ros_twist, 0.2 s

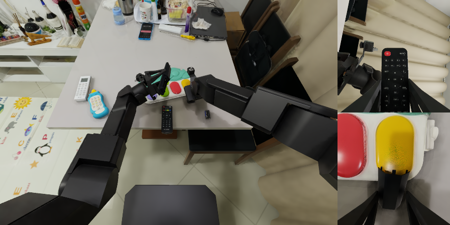R 648 -92 25, 34 11 -93, 32 -95 0, 42. L 631 35 181, 46 -84 28, 16 39 91, 39. Base. Camera 219 25 611, 50 -1 -87, 0 -100 1

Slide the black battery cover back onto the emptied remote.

right_twist: {linear: {x: 0.001, y: -0.006, z: -0.002}, angular: {x: -0.01, y: 0.00, z: -0.01}}
right_gripper: {position: 0.041}
left_twist: {linear: {x: 0.000, y: 0.000, z: 0.000}, angular: {x: 0.00, y: 0.00, z: 0.00}}
left_gripper: {position: 0.000}
cmd_vel: {linear: {x: 0.000, y: 0.000}, angular: {z: 0.00}}
